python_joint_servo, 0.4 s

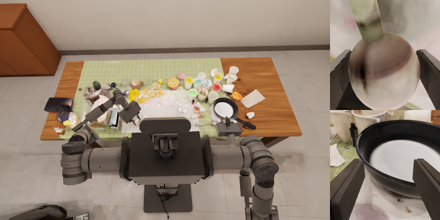R joints 61 -77 -74 -119 33 25 -16, 371 -420 112, 93 -1 -37, -1 -100 0, 37. L joints -120 -71 144 -103 -57 97 -112, 389 219 48, -24 -29 -93, 78 -63 0, 46. Camera -170 -6 1255, 48 1 -88, -2 -100 -2
right.servo_j([1.062, -1.348, -1.298, -2.070, 0.582, 0.434, -0.282])
right.gripper.move(0.037)
left.servo_j([-2.095, -1.237, 2.510, -1.790, -0.999, 1.687, -1.951])
left.gripper.move(0.046)

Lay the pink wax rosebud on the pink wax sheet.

right.servo_j([1.059, -1.353, -1.295, -2.067, 0.587, 0.434, -0.281])
right.gripper.move(0.036)
left.servo_j([-2.081, -1.295, 2.496, -1.787, -0.934, 1.700, -2.005])
left.gripper.move(0.040)
